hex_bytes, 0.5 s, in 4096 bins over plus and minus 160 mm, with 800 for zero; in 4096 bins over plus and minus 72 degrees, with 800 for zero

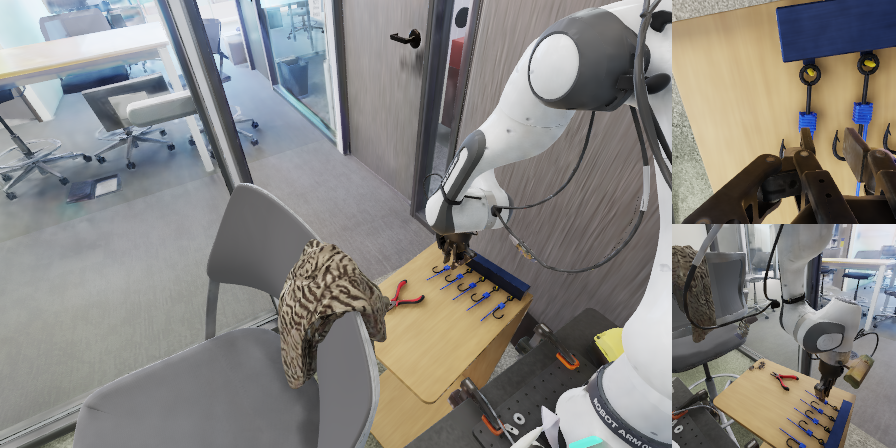R 275 774 649, -4 100 -4, 49 -2 -87, 28. Camera 840, -6 67 74, 100 9 0

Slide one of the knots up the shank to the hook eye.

8027F880A800800800AF1
